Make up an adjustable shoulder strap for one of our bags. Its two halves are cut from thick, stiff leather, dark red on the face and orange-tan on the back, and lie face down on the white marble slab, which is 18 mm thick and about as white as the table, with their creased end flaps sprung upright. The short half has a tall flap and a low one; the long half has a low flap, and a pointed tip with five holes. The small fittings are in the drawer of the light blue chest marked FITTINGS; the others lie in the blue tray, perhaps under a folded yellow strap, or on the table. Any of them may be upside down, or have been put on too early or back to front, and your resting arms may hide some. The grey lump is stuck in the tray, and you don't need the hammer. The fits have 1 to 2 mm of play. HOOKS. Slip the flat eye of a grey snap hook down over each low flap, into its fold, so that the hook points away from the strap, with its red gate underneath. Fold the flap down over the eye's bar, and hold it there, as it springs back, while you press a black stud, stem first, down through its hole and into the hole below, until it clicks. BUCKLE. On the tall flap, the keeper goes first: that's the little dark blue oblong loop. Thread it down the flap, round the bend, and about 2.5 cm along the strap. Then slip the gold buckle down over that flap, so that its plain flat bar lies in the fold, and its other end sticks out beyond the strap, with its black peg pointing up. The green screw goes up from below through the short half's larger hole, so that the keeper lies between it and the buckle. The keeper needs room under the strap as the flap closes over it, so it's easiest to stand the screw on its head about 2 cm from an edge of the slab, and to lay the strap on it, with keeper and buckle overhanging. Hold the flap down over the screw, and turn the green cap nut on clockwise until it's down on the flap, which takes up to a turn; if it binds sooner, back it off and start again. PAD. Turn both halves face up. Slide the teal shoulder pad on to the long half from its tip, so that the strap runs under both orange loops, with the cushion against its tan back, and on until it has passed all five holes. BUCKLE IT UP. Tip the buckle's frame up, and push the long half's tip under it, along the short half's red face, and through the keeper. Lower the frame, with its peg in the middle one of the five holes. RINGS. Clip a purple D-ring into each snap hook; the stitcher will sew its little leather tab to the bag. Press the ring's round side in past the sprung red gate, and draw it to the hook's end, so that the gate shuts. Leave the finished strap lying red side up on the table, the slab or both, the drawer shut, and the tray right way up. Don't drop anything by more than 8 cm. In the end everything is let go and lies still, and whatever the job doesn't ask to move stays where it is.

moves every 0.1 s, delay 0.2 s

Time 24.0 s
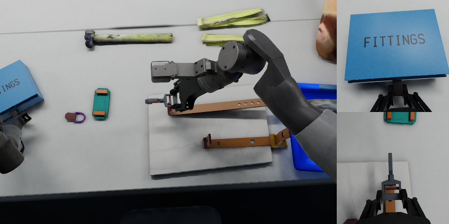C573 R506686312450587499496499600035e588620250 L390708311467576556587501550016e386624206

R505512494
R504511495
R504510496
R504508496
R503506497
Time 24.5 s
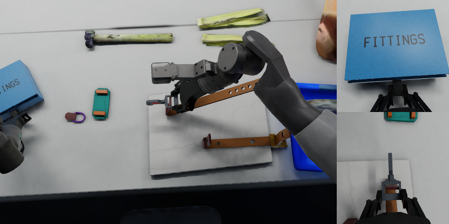C573 R507687312451587498496500600035e588621250 L390708311467576556587501550016e386624206

R503506497
R503506497
R503506497
R503506497 L506500489
R503505497 L512500477
R503505497 L515500471
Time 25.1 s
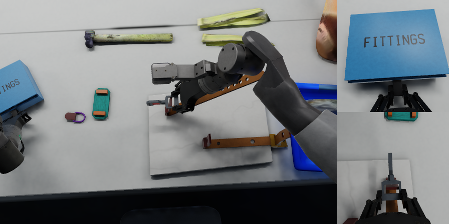C573 R507688312451587498496500600035e588621250 L391708310467576556586501550016e386624205

R503504497 L516500471
R503504498 L515500471
R503503498e501493501 L514500473
R503504498e501491501 L509500482
R504504499 L507500486
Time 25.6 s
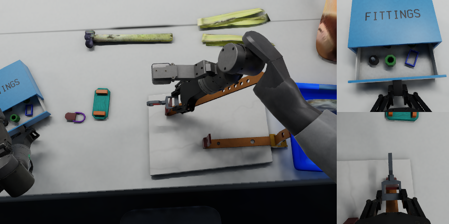C573 R507688311451587498496500600035e588621250 L398708297467576556586500550016e383622198

R503504499 L507500486
R502503498 L507500486
R502503498 L506500488
R502503498 L505500491
R502502498 L502500495499500500514
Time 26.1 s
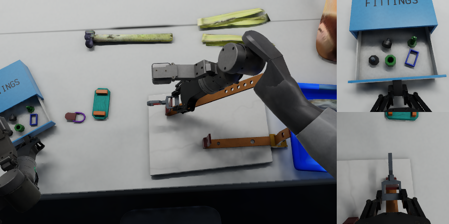C573 R507688311452587498496500600035e588618250 L402708290467576556587500550016e382621195

R501502498e501493501 L501500498499500500514
R501501499e501492501 L500499499500500500512
R503501500
hold
R500500499
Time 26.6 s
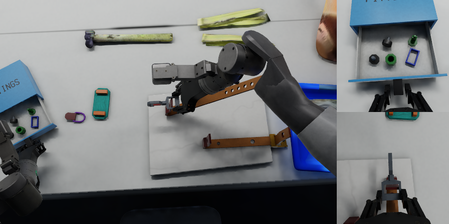C573 R508688311452588497496501600035e588616250 L403708288467576556587501550029e382621195

R500499499
hold
R501498500
Re501492501
R501498500e501492501
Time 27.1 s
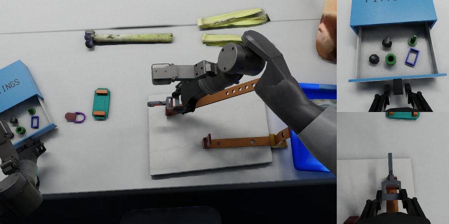C573 R508687311452588497496501600035e588616251 L403708288467576556587501550029e382621194

R502499501
R500498500
hold
R501499500
R501499500
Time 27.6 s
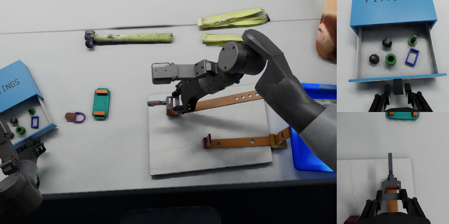C573 R507686311452588497496501600035e588614251 L403708288467576556587501550029e382621194

R501498500
R501498500
R501497500
R501497500e500491501
R500497500e500491501
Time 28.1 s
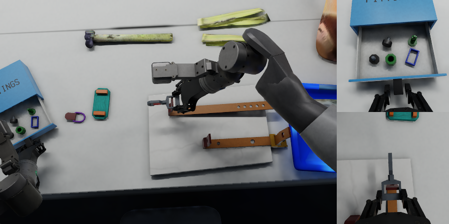C573 R508686311452588497496501600035e589613251 L403708288467576556587501550029e382621194

R501498502
R499497501
R499497501
R499497501
R499498501
R499498501
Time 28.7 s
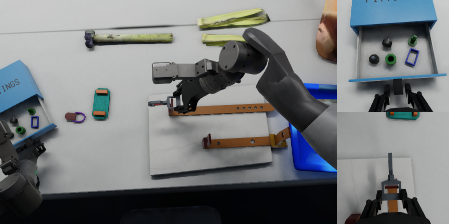C573 R508686311453588497496501600035e589612251 L403708288467576556587501550029e382621194

hold
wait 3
R500501500
R500503500
R500504500
R500505499
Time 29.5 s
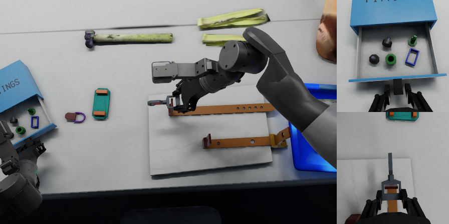C573 R508685311452588497496501600035e588611251 L403708288467576556587501550029e382621194

R500506499
R500506499
R501504499
R501502499
hold
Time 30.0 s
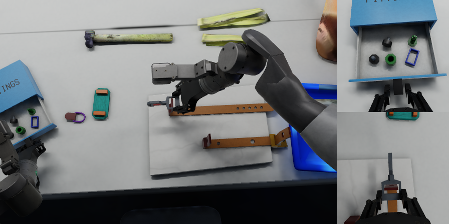C573 R508687311452588497496501600035e588612251 L403708288467576556587501550029e382621194

hold
R501502500
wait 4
R499513500
R498526500500501499490
R498521498
R497518498
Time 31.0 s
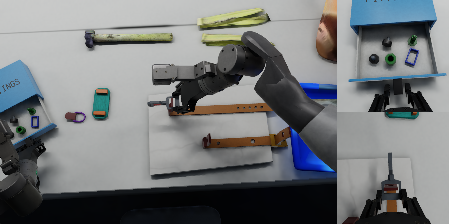C573 R508690311452588498496500600035e588614251 L403708288467576556587501550029e382621194

R496518501
R496519499
R496516499499500502490
R496513499500500504490
R497511499500500505490
